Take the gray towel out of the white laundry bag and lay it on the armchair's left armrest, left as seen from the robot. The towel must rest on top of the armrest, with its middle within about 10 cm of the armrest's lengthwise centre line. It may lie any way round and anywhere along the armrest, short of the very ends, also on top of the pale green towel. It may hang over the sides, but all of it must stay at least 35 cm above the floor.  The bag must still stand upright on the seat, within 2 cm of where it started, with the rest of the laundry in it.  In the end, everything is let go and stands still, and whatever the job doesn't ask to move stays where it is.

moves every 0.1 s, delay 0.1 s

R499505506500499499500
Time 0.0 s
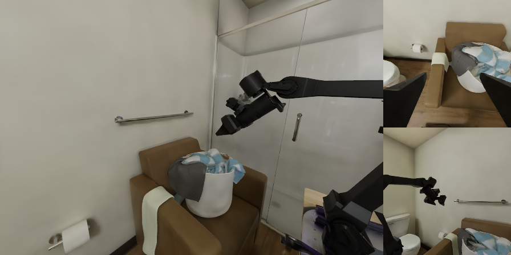C514 R532539370441563550565501576086

R499510511500498498500
R498521524500495496500
R496529534500493495500
R495535541499491495500
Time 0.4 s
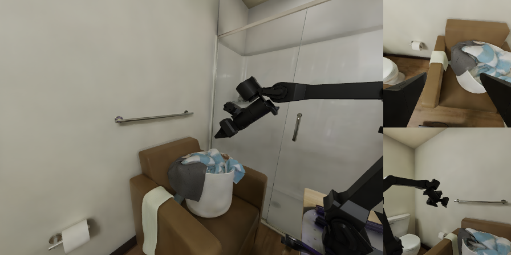C514 R532547379441566546560499580086

R495537542499491494500
R496537543500491494500
R496536543500491494500
R495536543500491494500
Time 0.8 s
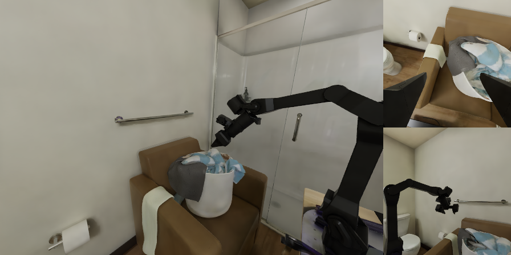C514 R530562396441572537549496587086

R495537543500491494500
R494538542500490493500
R493538542499489492500
R490539540500491494500
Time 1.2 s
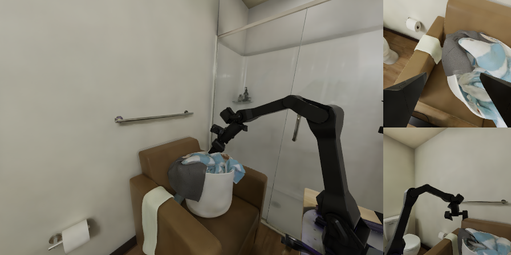C514 R528578413443577528536493593086

R488539538500494496500
R481540529500497498500
R477539523
R480529513
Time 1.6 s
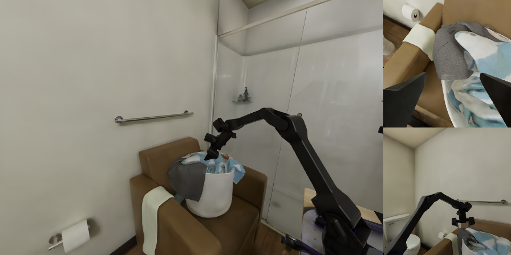C514 R521595424444580524530493595086

R487518508
R494507504
R498501501
hold
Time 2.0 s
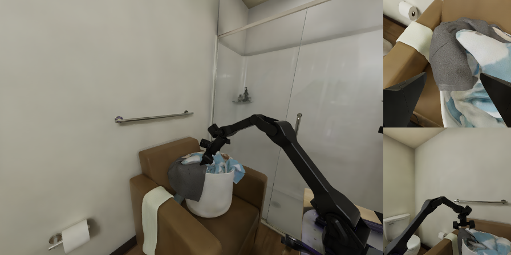C514 R518600426445580524530493595086

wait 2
R498502502
R496506503
R492515505
R488521508
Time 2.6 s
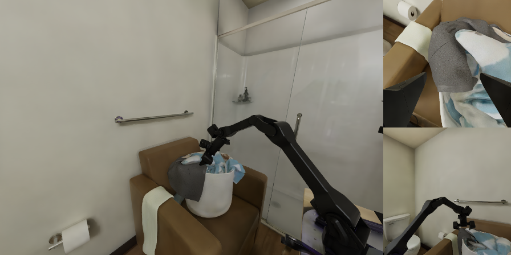C514 R517602427444580524530492595086

R485525509
R485526510
R488521508500500501500
R490516505
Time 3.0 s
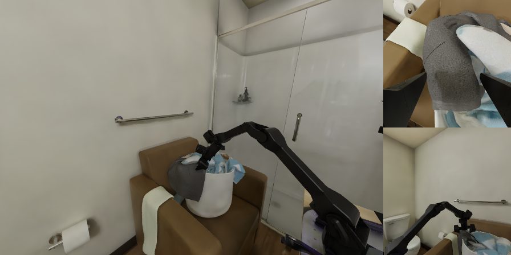C514 R511613431445580524530493595086

R492512504
R492512504
R492512504
R492512503
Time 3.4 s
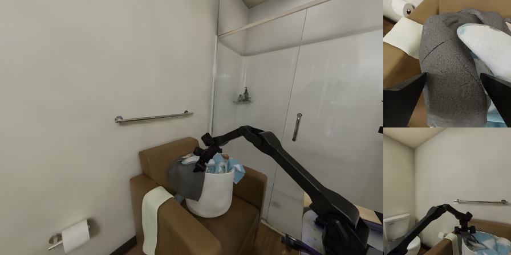C514 R508615432443579524530493595086

R494510502
R497509501
R499508500
R501507500
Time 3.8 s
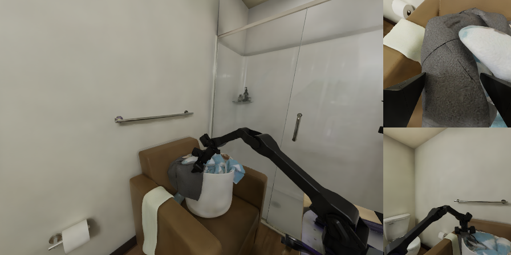C514 R506617433442578524530493595086

R502506500499501499460
R502506500499501499460
R502505501500501499460
R503506502501501499460
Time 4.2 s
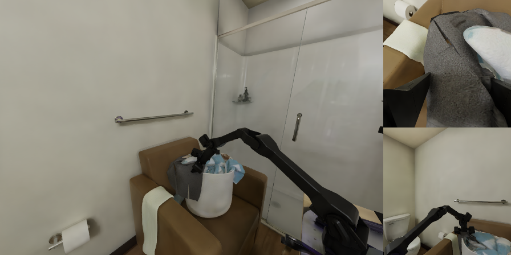C514 R505617431442578522529495595070

R504506503500501499460
R504505503500501499460
R504505503
R505505503
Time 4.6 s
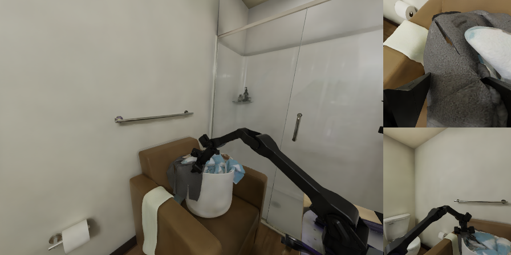C514 R504617431441578522529495596069

R505506503
R504506502
R504506502
R504506502
R505505503
R504505503
R505506503
R505506503
R505502503
R505498503
R505489503501502499490
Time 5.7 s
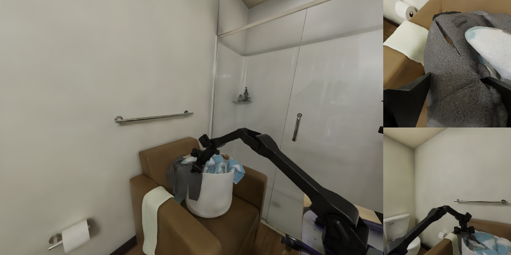C514 R504617431442578522529495596068

R505481502502502500490
R505475502502502501490
R504469504503502501460
R504461503502504503460
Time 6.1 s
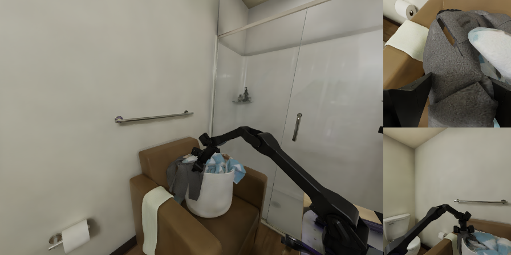C514 R507614430444580522530495595064

R501452501502505506460
R499445498503506508460
R499447495502506508460
R501458488498509507460
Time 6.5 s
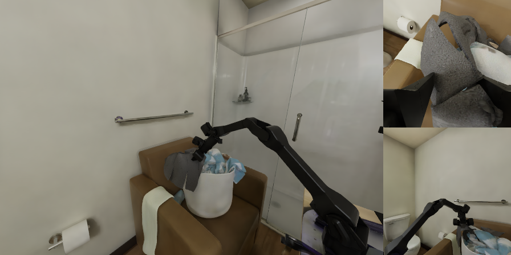C514 R506595430439574529537494593058

R499458482496510508460
R496461474493512509460
R493465467491513509490
R493468464491514508490
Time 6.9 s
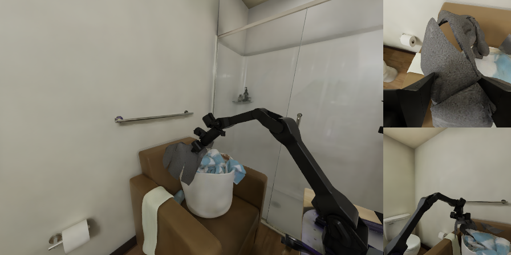C514 R505578421438570535554507584057

R494469464491514509490
R493473462491514509490
R493477461491514509490
R493483458490514509490
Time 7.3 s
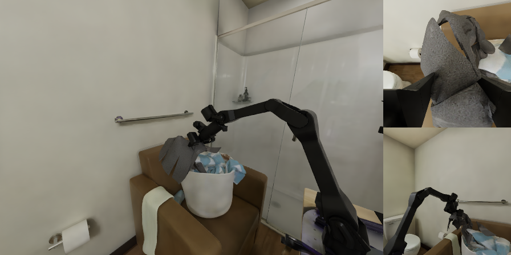C514 R502567406438568539568522570057

R494487455490514509490
R493496451489514508490
R493502448489513508490
R494508447490513509490
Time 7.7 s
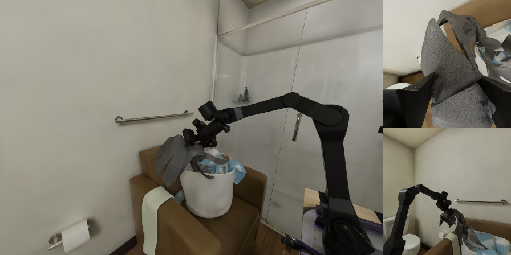C514 R499564387439567542577538551057

R493511446490512509490
R494513450490512508490
R494511452491511507490
R496508465493508506490
